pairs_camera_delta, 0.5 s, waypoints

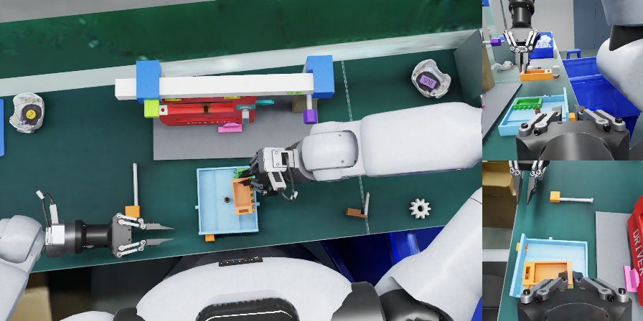R 0 41 1175, -52 17 84, -12 -98 13, 8. L -150 154 1172, 97 0 26, 4 99 -17, 20. Camera 1273, 0 -17 -99

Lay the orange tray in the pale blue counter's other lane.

R: position x=-64 y=+36 z=+49 rotation rx=-1.4 ry=+1.2 rz=+3.1 grip=-8 | L: position x=+0 y=+0 z=+0 rotation rx=-0.1 ry=+0.0 rz=+0.0 grip=-1
